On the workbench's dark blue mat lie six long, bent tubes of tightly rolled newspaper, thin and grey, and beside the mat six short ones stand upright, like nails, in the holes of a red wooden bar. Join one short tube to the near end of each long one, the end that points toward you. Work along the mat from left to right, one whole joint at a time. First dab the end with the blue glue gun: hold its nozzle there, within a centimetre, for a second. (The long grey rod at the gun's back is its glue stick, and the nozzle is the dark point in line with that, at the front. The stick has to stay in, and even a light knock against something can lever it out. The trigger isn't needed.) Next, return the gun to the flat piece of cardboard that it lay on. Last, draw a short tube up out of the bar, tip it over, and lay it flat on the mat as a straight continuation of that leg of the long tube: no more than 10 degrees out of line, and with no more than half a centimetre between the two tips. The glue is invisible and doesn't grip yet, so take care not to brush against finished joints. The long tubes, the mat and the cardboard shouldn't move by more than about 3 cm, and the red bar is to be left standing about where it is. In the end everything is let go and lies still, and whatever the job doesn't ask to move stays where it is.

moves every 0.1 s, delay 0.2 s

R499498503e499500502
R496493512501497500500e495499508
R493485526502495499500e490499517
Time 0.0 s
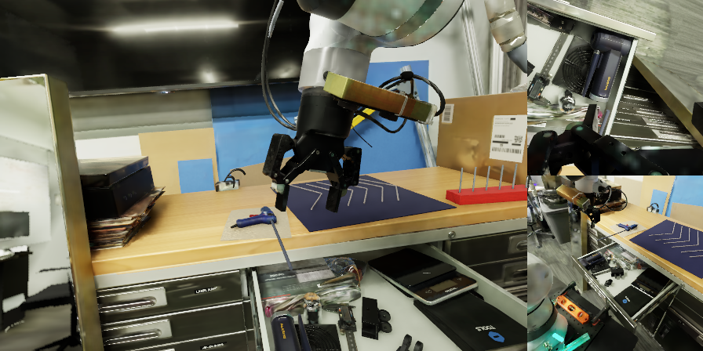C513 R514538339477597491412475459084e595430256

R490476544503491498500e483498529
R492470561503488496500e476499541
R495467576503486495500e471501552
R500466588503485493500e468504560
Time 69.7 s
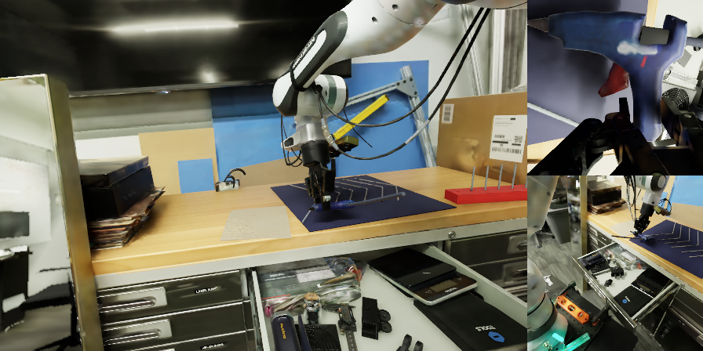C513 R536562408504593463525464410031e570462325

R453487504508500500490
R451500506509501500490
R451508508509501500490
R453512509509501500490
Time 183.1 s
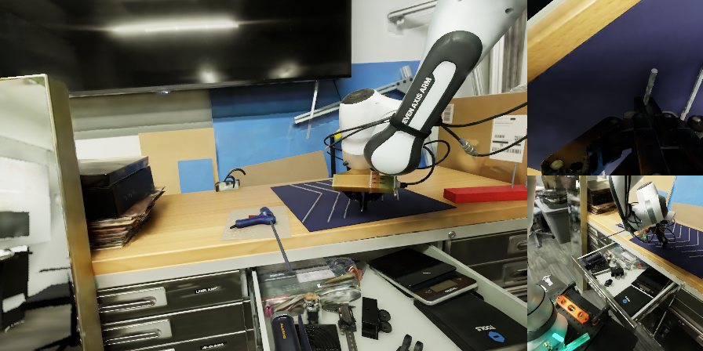C513 R571571431520589541410501543003e589448316

hold
hold
hold
hold
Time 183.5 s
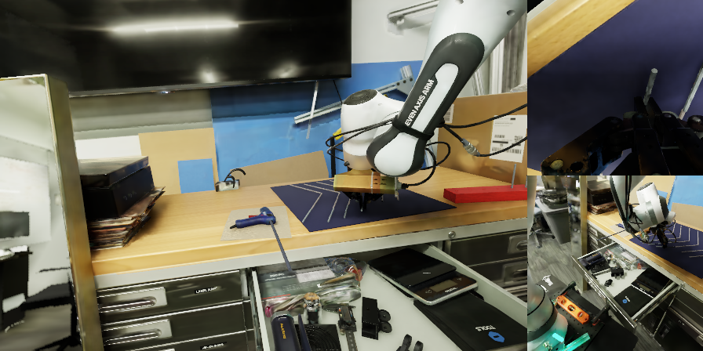C513 R571571432519589542409500541003e589449316

hold
R500500499500500500514
hold
hold
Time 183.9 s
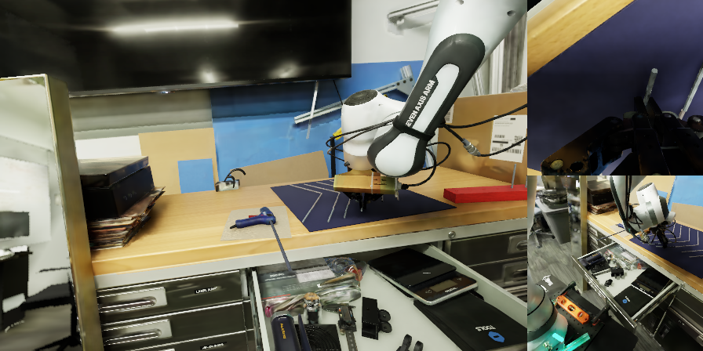C513 R571571432519588543409500541003e589449316

R500500499500500499493
R500499499500500499489
R500499499500500500492
hold
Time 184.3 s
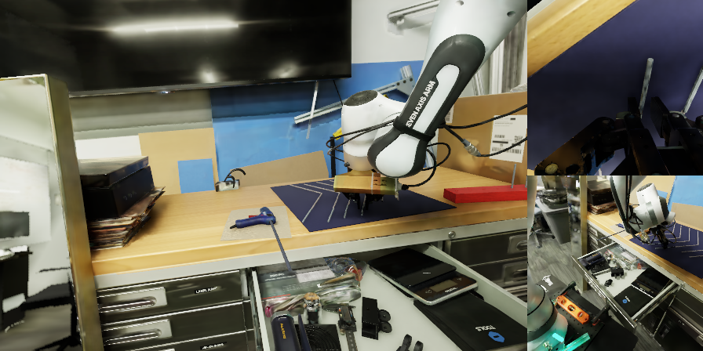C513 R571572432519588543409500541010e589449316

hold
hold
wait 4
R501498499500500500514
R501497499
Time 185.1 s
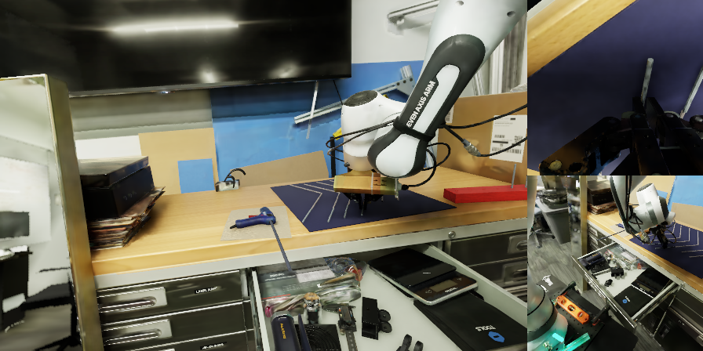C513 R571572432519588543409500541006e589449316

R501490499
R501483499500500500491
R501470498500500500530
R501461497499500500533
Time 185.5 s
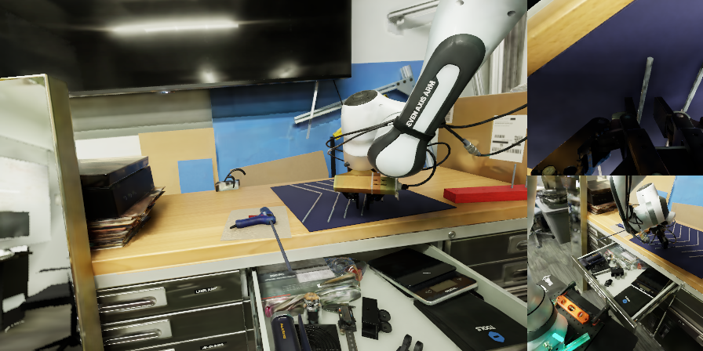C513 R571571433519588543409500541019e589448316

R502457495498500499537
R503457492497500498528
R504471491497499498518
R504485490497499498510
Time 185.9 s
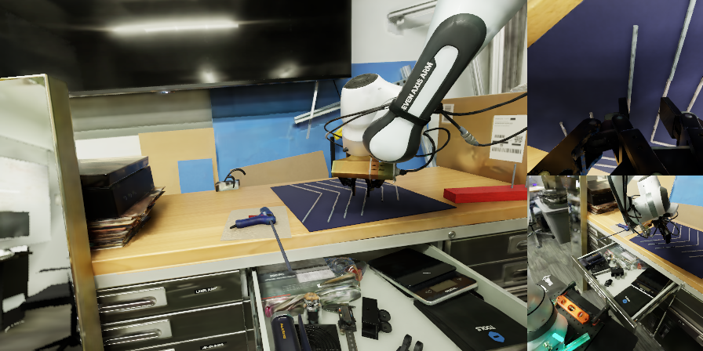C513 R570560434518587545409497542036e589445312

R504496490496499499500
R504502491496499499500
R503502493496499499500
R503500494497499499500
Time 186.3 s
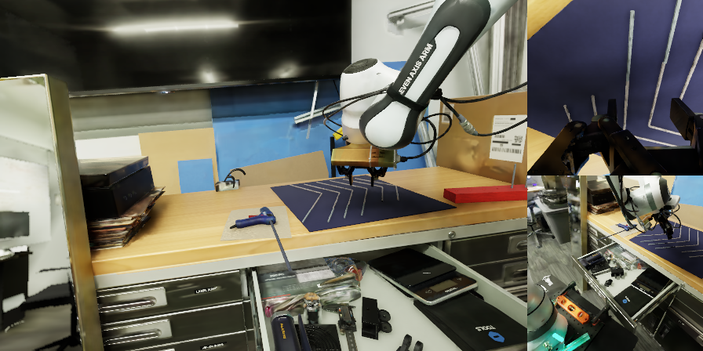C513 R570555434519587545409498542051e589443308

R502499496
R502498497
R501499498
hold
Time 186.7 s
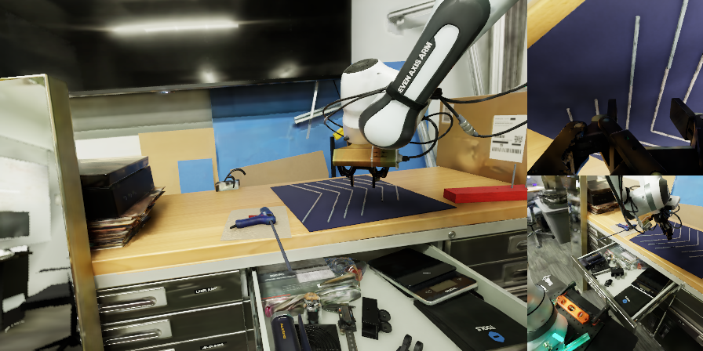C513 R571555432519588543409500541051e590443308

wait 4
Re500500500
R498500501499498499500e499501501
R496500502498496498500e498501502
R493499504498494497500e497502504
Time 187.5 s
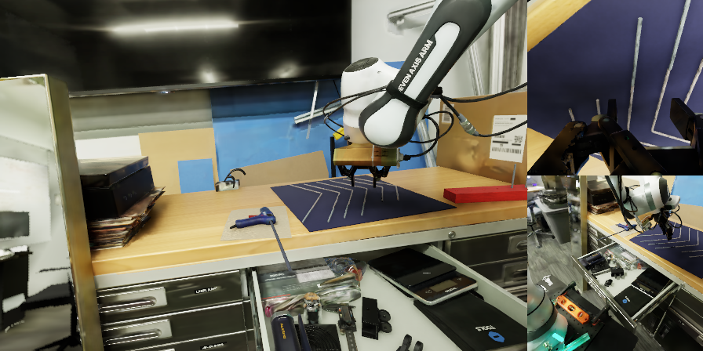C513 R571555432519588543409500541051e590442308

R490499506497492496500e495504505
R486499509496489495500e493505508
R482499512495487494500e492507510
R480500514494485493500e490509513
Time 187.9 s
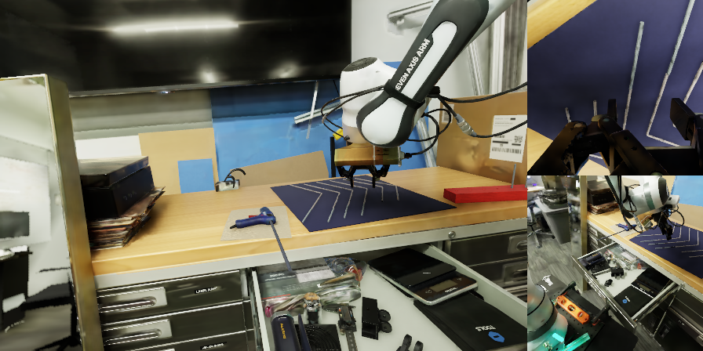C513 R569555431519589541406503535051e590442308

R478502516494483492500e489511516
R475504518493481491500e487514518
R473506518492479491500e486516520
R470507519491477491500e484517521
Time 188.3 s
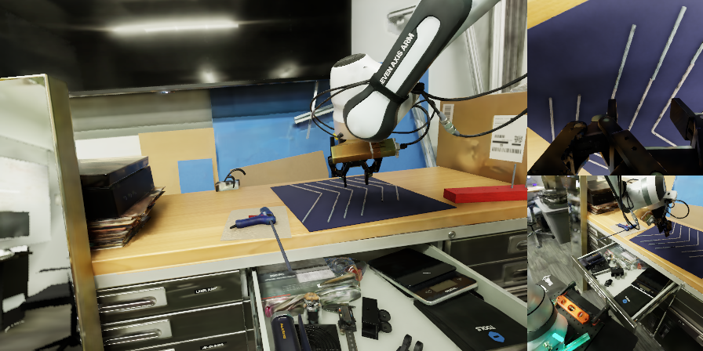C513 R564554432518590539403512519051e587443308

R467508518491475491500e483518522
R465508517490474491500e481519522
R462508516490473492500e480520521
R460508515489471492500e479521521
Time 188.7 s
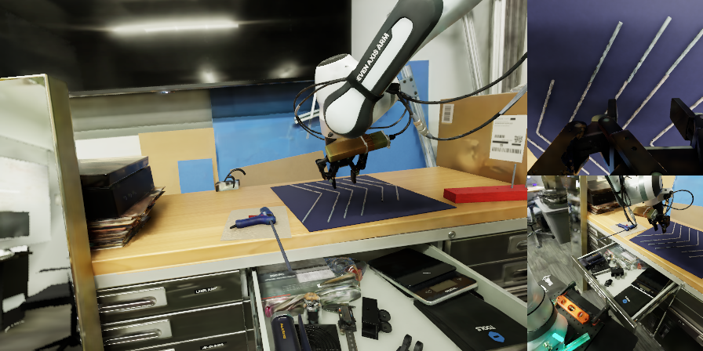C513 R555554433517592534402521494051e584445311

R458508513489470492500e477521520
R456509512490469492500e476522520
R454509510490468493500e475522519
R452510508490467494500e474523518
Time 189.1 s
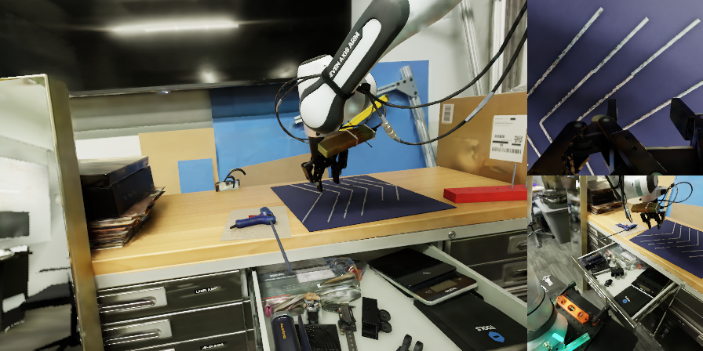C513 R543555432515595527411525462051e579448314

R452509506490467494500e474523517
R451509504490466495500e473524516
R450509502491466496500e473524514
R450509501491466496500e472524513
